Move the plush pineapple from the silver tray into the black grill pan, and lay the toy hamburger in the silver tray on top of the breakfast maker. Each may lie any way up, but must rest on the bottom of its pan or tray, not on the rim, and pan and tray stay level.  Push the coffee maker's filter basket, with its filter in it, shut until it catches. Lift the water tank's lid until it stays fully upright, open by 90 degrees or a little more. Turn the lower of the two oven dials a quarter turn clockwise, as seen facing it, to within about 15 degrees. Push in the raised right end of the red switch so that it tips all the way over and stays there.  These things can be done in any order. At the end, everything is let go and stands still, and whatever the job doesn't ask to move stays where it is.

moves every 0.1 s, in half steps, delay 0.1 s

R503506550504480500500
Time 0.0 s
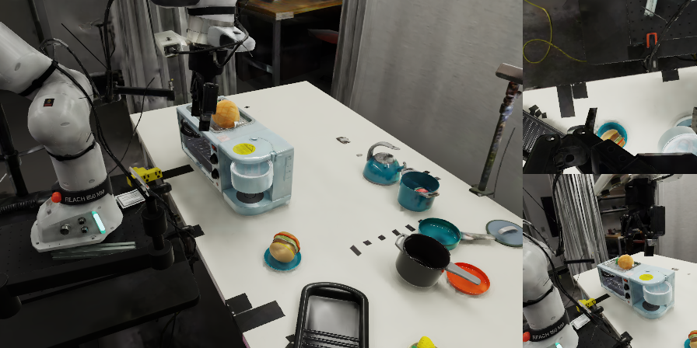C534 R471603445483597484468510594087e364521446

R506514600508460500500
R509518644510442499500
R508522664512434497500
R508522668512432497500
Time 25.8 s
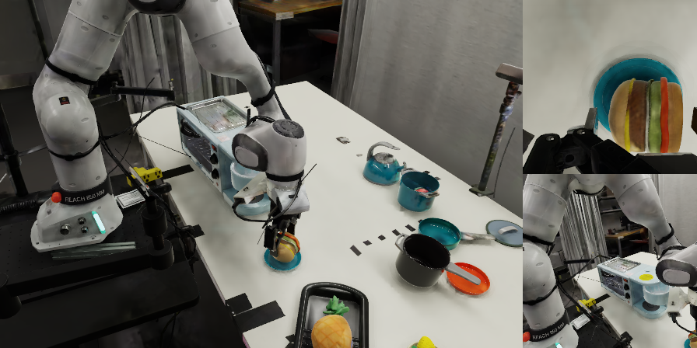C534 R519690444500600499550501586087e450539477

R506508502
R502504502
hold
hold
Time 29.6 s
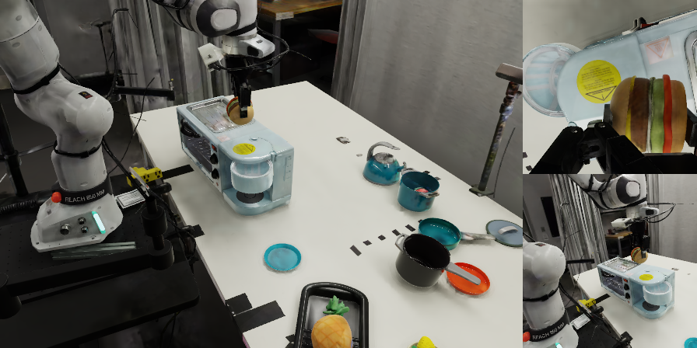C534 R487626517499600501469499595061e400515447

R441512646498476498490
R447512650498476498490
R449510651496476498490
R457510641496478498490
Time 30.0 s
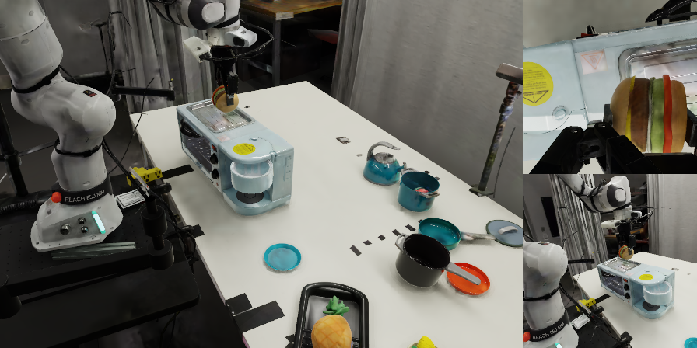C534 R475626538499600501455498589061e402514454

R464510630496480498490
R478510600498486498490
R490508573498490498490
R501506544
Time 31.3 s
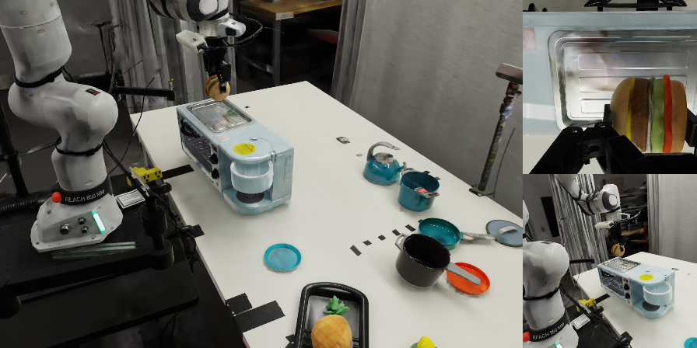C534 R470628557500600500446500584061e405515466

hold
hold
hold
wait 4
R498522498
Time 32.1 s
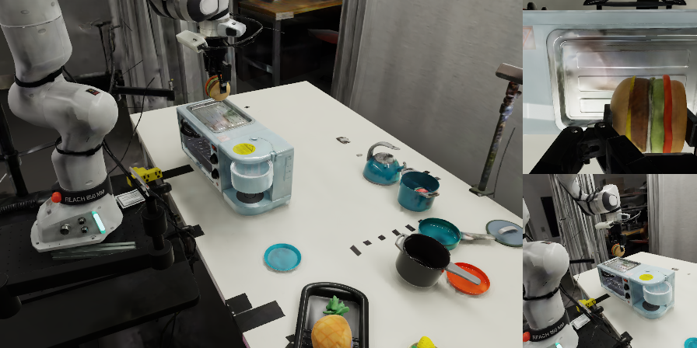C534 R470628557500600500446500584061e406515468

R498542498
R498550498
R498556498
R498552498
R498546498
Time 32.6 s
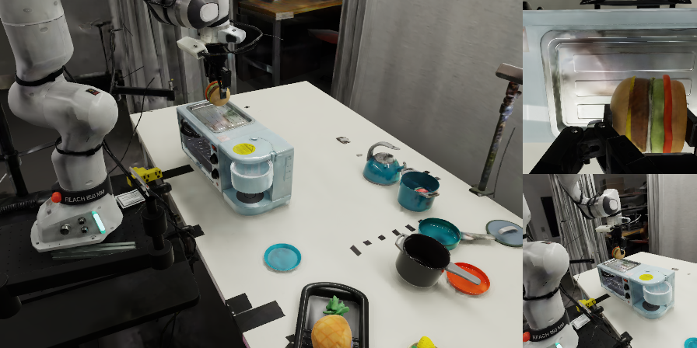C534 R469634557500600499446501584061e407516470

R498540498
R498530496
R498526496
R498524496
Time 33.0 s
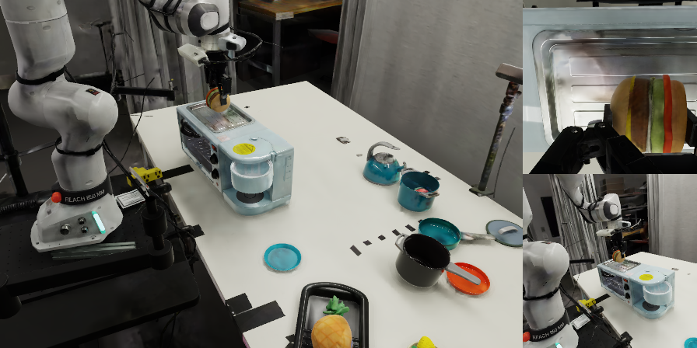C534 R469639557500600499446501584061e408516473

R498526496
R498528496
R498524496
R498518496
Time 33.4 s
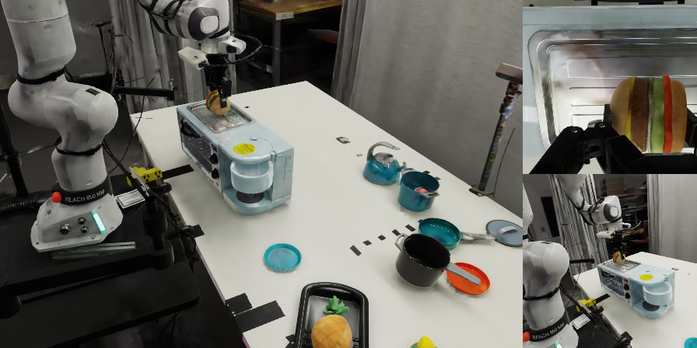C534 R469641557500600499446501584061e408517474

R500512496
R498510496
R498506496
R500504496
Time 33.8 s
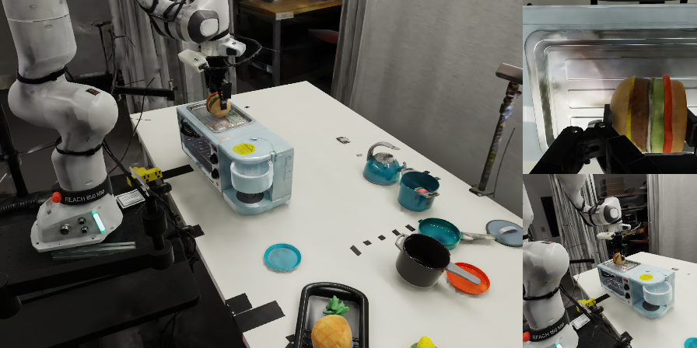C534 R469643557500600500446500584061e408517474

hold
hold
R502498498500500500527
R502498498500500500527
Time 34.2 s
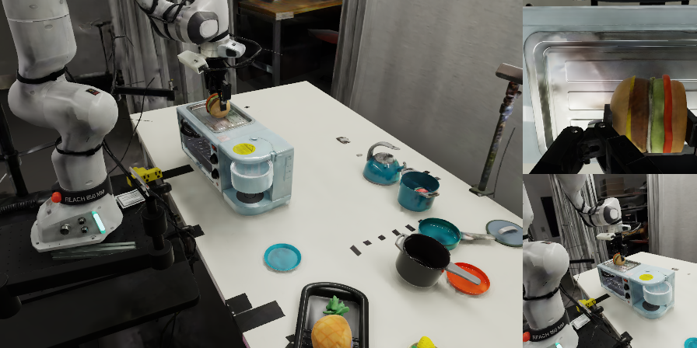C534 R469643557500600500446500584061e408517474

R500498498500500500527
R500498500500500500526
R498456500500500500518
R496414500500500500509
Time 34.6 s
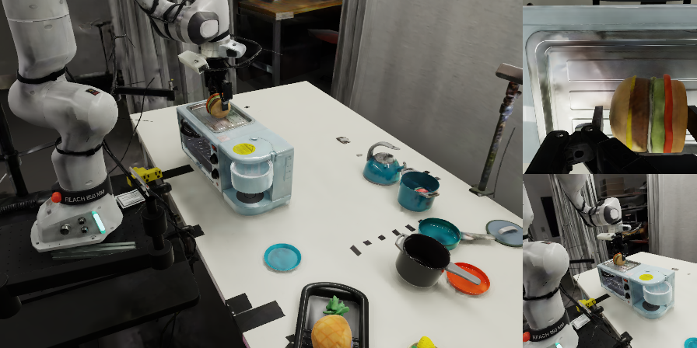C534 R470643557501600500446500584087e408516473

R485392491
R475384480
R472408472
R474434470
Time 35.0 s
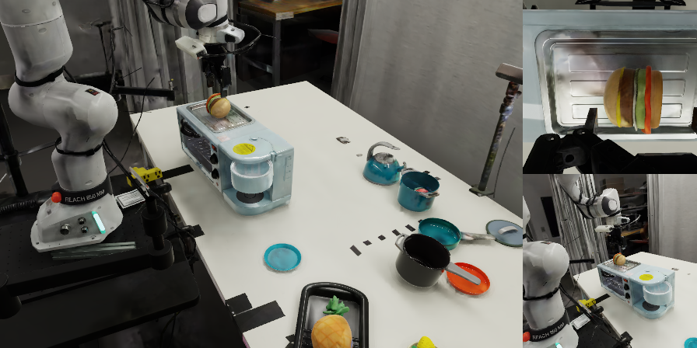C534 R467628557500600503445498583087e405515466

R482464473494504498500
R489486477492504498500
R493498478492504498500
R495500482492504498500
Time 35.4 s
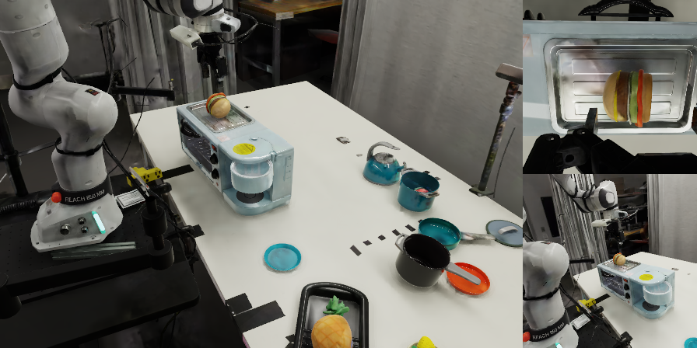C534 R466624556500600503444497583087e403514462

R497500482492504498500
R497498484492504498500
R497496488494504498500
R498496492
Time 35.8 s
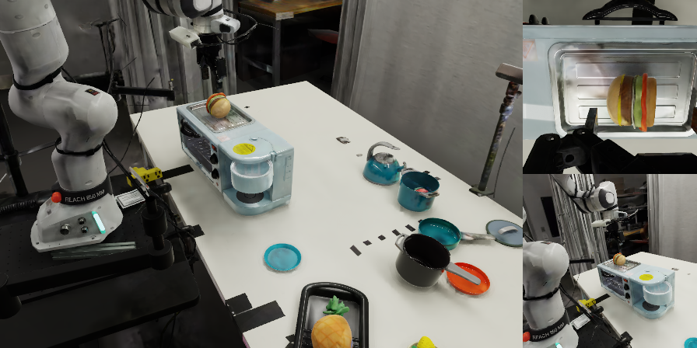C534 R465625555500600500445500584087e403514461

R498496496
R500496498
hold
hold
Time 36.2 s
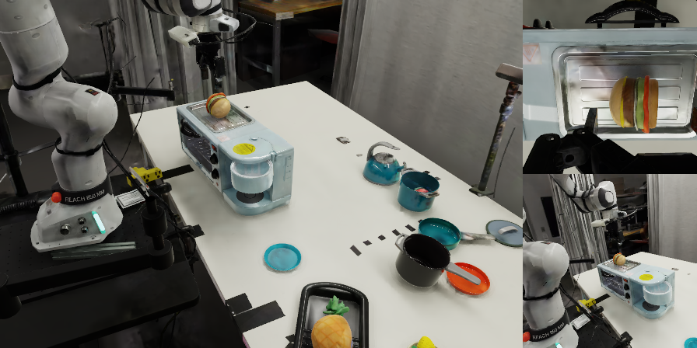C534 R465624554501600500446500584087e403514461

hold
hold
R505502476514500507460
R509502449529500514460
R512502427543500519460
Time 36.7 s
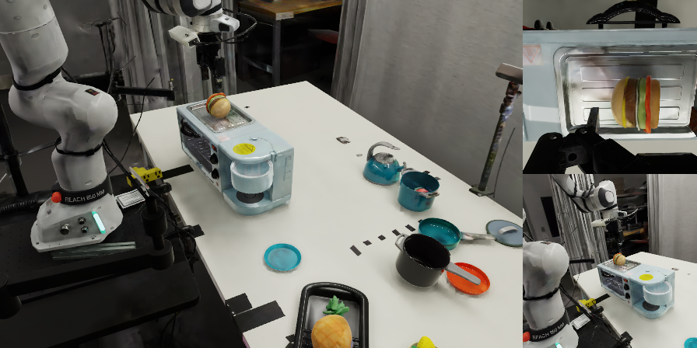C534 R465624552498600502447497585075e402514458

R513500415551500521460
R509500413557500521460
R501500418559500518460
R495508420559502516460
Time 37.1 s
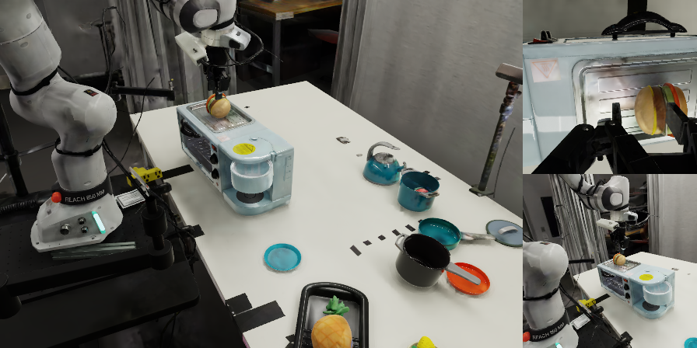C534 R469625538486596525450472582038e400515444

R493516420557504513462
R493514446545504507471
R489520449542506503481
R487528449542510499490
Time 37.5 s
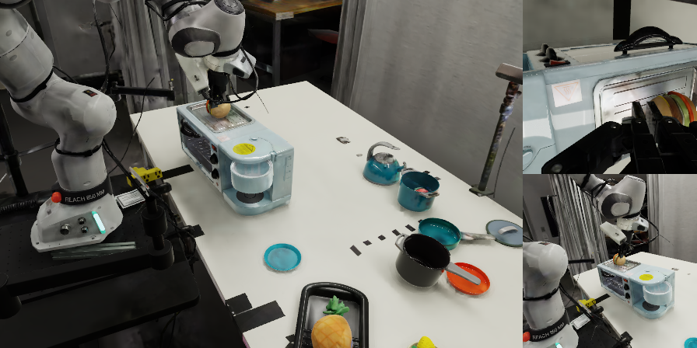C534 R468627526480587545455451574000e397519430

R489530451538510500500
R484538443540514498500
R484542443542516497500
R485544445540516496500
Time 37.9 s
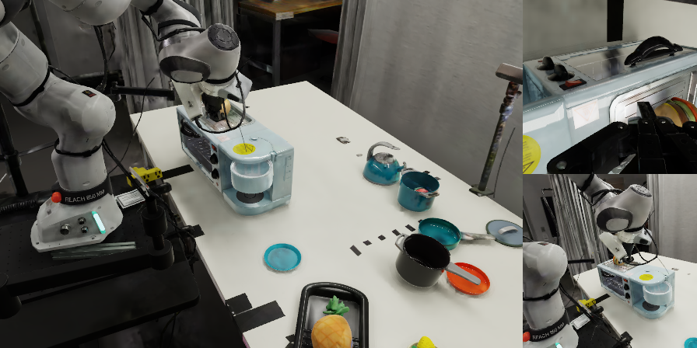C534 R466633516481578559459439568000e393523420

R479556457536516492500
R478566469529518488500
R475578478525518486500e511530455
R473586488519518487500e538482526
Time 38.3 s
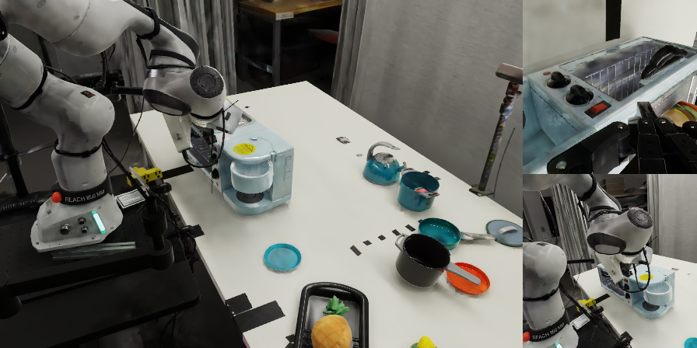C534 R461643510487569572462430560000e392527413

R476594497513518485500
R482604497505518484500e606464566
R494624496495518480500e659490540
R496634494491516483500
